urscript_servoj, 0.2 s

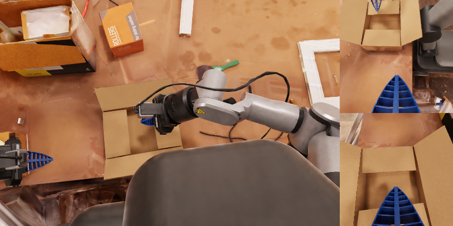R joints -41 -37 54 -104 114 -53 58, 299 69 109, 2 68 -74, 100 -3 0, 0. L joints 31 83 14 -100 -55 -72 16, 207 355 191, 1 -64 -77, -100 -3 0, 0. Camera 124 9 906, 23 -3 -97, -14 -99 0
servoj([-0.7159, -0.6446, 0.9453, -1.8075, 1.9941, -0.9247, 1.0107]) # right
rq_move(255) # right
servoj([0.5326, 1.4527, 0.2390, -1.7469, -0.9606, -1.2564, 0.2824]) # left
rq_move(255) # left

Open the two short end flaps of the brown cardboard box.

servoj([-0.7135, -0.6066, 0.9686, -1.7946, 2.0360, -0.9216, 1.0322]) # right
servoj([0.5319, 1.4527, 0.2377, -1.7467, -0.9606, -1.2564, 0.2826]) # left
